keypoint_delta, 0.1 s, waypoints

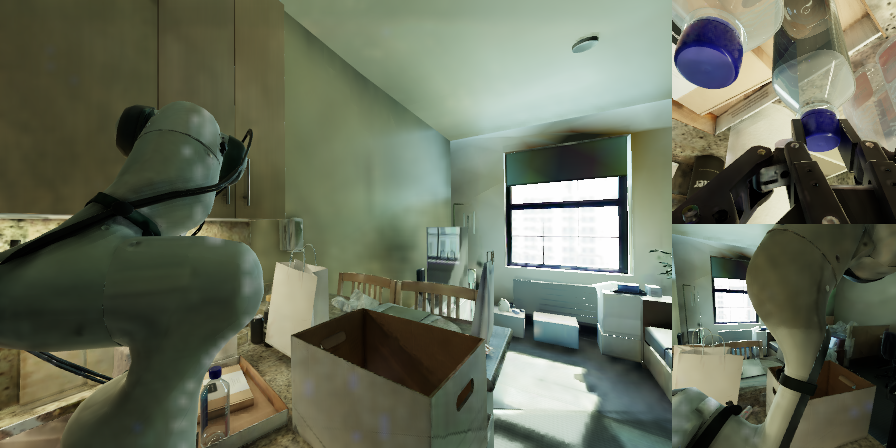R -548 361 854, 3 85 52, -100 0 6, 29. Camera 541, 0 -1 100, 100 1 0

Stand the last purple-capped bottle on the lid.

R499500503471499502530499499
